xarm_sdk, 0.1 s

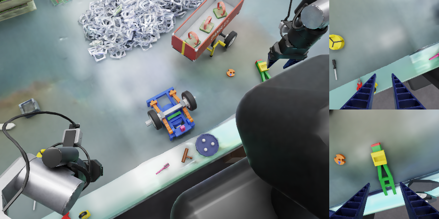R 321 -452 89, 6 7 -100, -43 -90 -9, 63. L 283 300 173, 24 -11 -97, -42 -91 0, 34. Camera 92 151 918, 31 -17 -94, -48 -88 0
right.set_servo_cartesian([320.6, -451.7, 88.9, -174.7, -1.2, -25.8])
right.set_gripper_position(516)
left.set_servo_cartesian([283.0, 299.7, 172.6, 180.0, -15.0, -24.9])
left.set_gripper_position(277)

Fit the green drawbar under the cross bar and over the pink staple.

right.set_servo_cartesian([319.4, -451.8, 87.9, -174.8, 1.3, -50.8])
right.set_gripper_position(521)
left.set_gripper_position(281)
